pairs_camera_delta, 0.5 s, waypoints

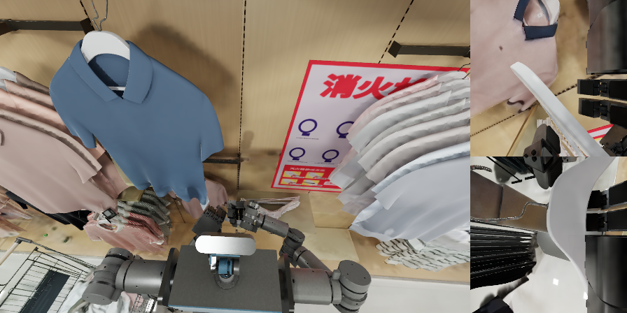R 14 400 1134, -10 99 -13, -60 -16 -78, 26, tips -107 -48 145, -122 -89 135, -97 -104 131, -52 -80 42, -35 -101 41. L -104 376 1204, 8 -11 99, -7 -99 -11, 56, tips -108 51 145, -125 107 147, -103 127 148, -47 84 39, -29 104 39. Camera 1387, 0 -66 -75

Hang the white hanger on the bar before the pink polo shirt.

R: position x=+1 y=+0 z=+2 rotation rx=+0.2 ry=-0.5 rz=-0.1 grip=-6 thumb thumb_x=-1 thumb_y=-5 thumb_z=-4 index index_x=+7 index_y=+6 index_z=+2 middle middle_x=+4 middle_y=+4 middle_z=+1 ring ring_x=+0 ring_y=+0 ring_z=+0 little little_x=+0 little_y=+0 little_z=+0 | L: position x=+0 y=+0 z=+4 rotation rx=+0.5 ry=-0.3 rz=+0.0 grip=-51 thumb thumb_x=-4 thumb_y=+14 thumb_z=-11 index index_x=+15 index_y=-18 index_z=-12 middle middle_x=+29 middle_y=-39 middle_z=-29 ring ring_x=+0 ring_y=+0 ring_z=-1 little little_x=+0 little_y=+0 little_z=+0
